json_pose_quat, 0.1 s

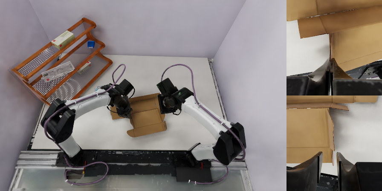R 229 -151 135, 37 11 -92, 22 -98 -3, 26. L 217 35 86, 11 -31 -94, 24 -91 33, 1. Camera -184 1 969, 52 -4 -85, 0 -100 5
{"right": {"position": [0.229, -0.151, 0.135], "rotation": [0.037, -0.975, -0.103, -0.194], "gripper": 0.026}, "left": {"position": [0.217, 0.035, 0.086], "rotation": [0.165, 0.977, 0.127, 0.037], "gripper": 0.001}}

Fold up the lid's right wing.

{"right": {"position": [0.242, -0.152, 0.135], "rotation": [0.042, -0.986, 0.016, -0.158]}, "left": {"gripper": 0.000}}
